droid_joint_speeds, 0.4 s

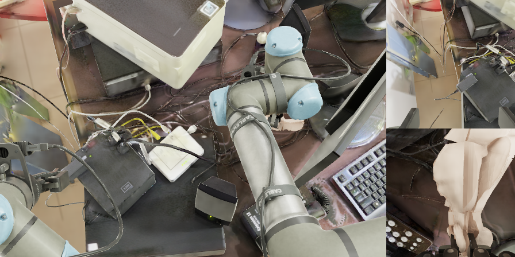R joints -84 -106 -97 -81 89 -59, 523 -285 153, -21 -3 -98, 88 -43 -17, 12. L joints -46 -55 -109 -85 72 42, 379 261 428, 47 -1 -88, -3 -100 0, 88. Camera 62 -8 1461, 34 -5 -94, -14 -99 0

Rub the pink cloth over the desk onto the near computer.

[0.00, 0.01, 0.02, -0.03, 0.02, 0.00, 0.99, 0.00, 0.00, 0.00, 0.00, 0.00, 0.00, 0.00]
